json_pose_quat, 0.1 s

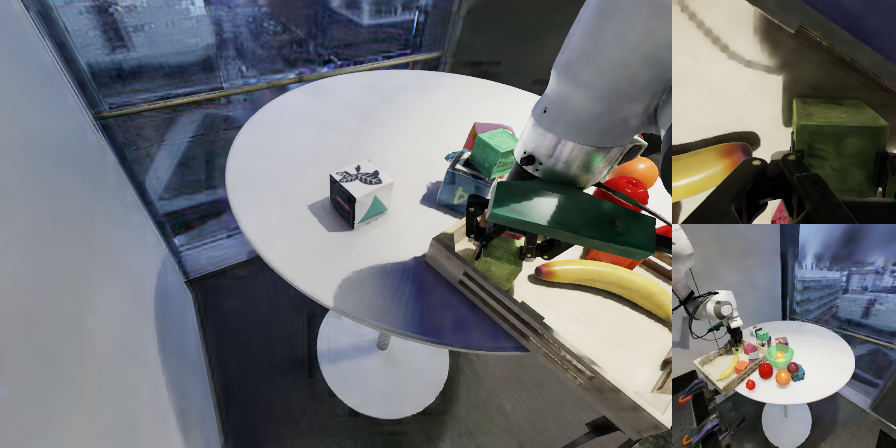R 442 199 34, 0 0 -100, 75 66 0, 46. Camera 281 542 406, 62 -30 -72, -43 -90 2
{"arm": {"position": [0.442, 0.199, 0.034], "rotation": [0.000, 0.413, 0.911, 0.000], "gripper": 0.046}}

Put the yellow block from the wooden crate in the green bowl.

{"arm": {"position": [0.440, 0.198, 0.054], "rotation": [-0.001, 0.412, 0.911, 0.000], "gripper": 0.006}}
